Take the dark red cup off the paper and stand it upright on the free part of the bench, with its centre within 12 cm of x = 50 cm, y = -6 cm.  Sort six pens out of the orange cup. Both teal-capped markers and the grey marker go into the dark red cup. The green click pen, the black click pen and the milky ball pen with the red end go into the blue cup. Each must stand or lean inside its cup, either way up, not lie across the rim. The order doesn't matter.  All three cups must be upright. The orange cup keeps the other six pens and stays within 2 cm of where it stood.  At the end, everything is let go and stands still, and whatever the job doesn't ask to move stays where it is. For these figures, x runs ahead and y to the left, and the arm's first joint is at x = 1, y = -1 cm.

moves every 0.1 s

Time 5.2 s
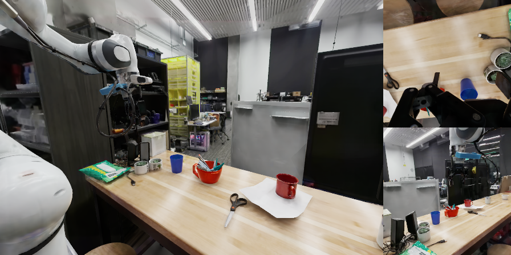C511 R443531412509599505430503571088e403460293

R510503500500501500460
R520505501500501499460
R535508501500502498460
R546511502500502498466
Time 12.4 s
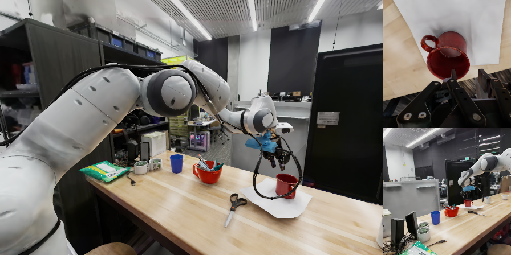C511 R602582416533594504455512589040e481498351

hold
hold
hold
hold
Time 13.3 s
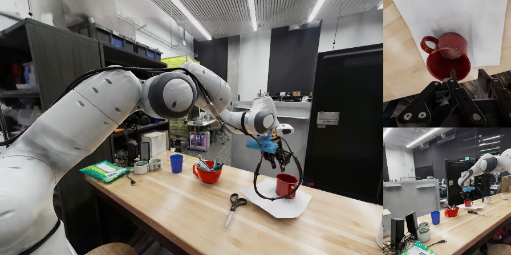C511 R602584416532595503455513588040e482499351

R504518509
R505518511501499500500
R505516510
R506514508
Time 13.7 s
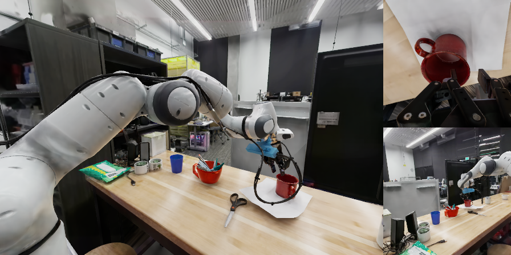C511 R603589417532595503454512588040e484504353

R506513507
R506512506
R506511505
R506510505
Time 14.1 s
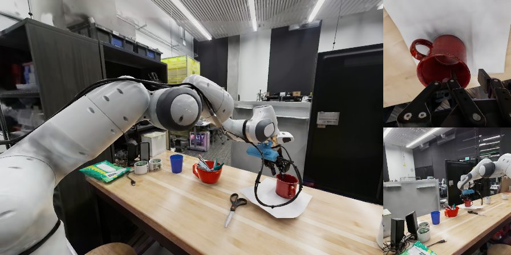C511 R604593418531595503454512588040e485507353

R506509504
R506508504
R506506503
R506505503
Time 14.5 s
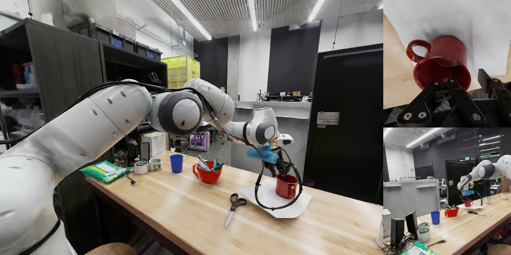C511 R605596418531595503454512588040e486509354

R506504502
R505503502
R504502502501500498461
R503501502501500499461
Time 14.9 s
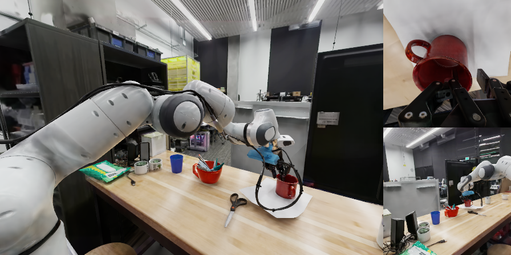C511 R605597418531595503454513588032e486511354

R503500502501500498464
R503500502501500498474
R503500502501500499484
R502500502501500499492
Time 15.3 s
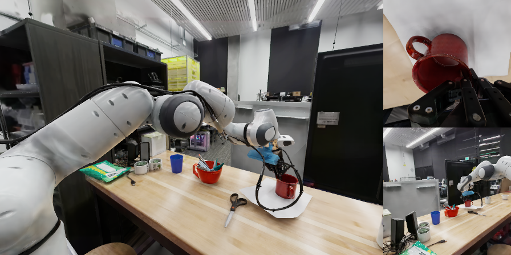C511 R606597418531595503454513588008e486511354

R502500502501500499493
R502500502501500499493
R502500502
hold
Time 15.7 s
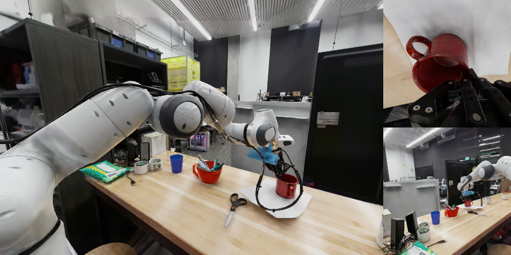C511 R606597419532595503454512588008e486511354

hold
hold
R500492500
R500483500
R497469499
